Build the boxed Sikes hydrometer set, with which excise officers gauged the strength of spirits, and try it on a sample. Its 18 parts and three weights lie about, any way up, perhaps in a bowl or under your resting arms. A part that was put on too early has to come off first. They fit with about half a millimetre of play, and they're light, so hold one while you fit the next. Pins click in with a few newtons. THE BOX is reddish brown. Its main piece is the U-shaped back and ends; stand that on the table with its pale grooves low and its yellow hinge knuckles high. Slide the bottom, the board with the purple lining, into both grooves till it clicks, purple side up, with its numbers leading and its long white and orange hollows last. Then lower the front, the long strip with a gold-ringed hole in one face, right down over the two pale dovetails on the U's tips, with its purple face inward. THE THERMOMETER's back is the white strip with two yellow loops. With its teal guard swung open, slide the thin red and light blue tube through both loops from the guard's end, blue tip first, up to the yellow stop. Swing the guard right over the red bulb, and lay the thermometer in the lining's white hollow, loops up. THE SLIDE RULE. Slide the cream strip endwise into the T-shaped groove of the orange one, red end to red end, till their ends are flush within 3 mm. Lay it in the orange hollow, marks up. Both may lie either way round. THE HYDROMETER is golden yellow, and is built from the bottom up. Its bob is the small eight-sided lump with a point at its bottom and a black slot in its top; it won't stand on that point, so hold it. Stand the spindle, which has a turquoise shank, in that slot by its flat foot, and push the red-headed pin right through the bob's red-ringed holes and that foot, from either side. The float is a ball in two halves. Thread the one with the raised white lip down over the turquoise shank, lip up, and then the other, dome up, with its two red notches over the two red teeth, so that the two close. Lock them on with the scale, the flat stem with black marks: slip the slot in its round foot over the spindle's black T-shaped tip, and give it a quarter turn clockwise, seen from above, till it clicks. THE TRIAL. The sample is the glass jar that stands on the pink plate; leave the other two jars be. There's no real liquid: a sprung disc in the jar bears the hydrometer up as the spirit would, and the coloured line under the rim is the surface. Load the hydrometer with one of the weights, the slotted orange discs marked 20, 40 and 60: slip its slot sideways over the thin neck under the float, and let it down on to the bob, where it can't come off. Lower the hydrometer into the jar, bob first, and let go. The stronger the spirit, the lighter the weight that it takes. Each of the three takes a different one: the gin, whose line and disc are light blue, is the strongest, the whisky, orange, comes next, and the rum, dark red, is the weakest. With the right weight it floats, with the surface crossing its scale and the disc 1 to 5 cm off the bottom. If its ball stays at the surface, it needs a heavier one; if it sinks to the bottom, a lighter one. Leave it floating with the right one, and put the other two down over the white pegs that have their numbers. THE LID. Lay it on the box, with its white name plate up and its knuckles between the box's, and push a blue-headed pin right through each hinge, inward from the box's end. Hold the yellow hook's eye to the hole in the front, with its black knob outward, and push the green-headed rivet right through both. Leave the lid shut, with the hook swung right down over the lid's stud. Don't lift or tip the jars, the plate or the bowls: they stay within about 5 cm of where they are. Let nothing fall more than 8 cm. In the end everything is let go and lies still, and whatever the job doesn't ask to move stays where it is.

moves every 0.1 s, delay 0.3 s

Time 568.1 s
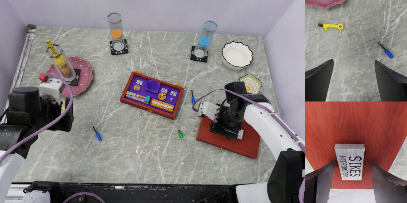C566 R583701311500600505533496594059 L433673315513577563598500480069

R504500497
R503501497
R502492497
R501484497
R502473497502499512500
R503463497507499523500
R503464495510498533500
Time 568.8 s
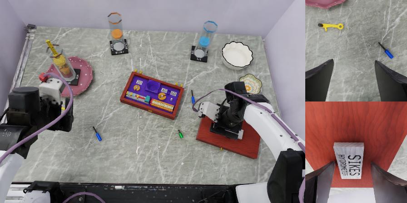C566 R584700310501600504533496594059 L433673315513577563598500480069

R500470494511496538500
R490482495508492534500
R484489497506491529500
R482490500506491523505
R483490501505492519505
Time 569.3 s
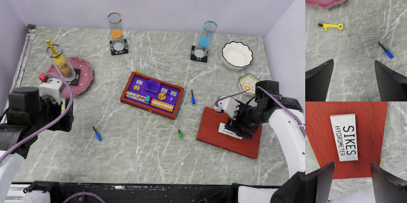C566 R590690309476596517540494592059 L433673315513577563598500480069

R487493502504495515500
R490495502502496511500
R490497501501497508500
R491497501501498507500
R492497501501499506500
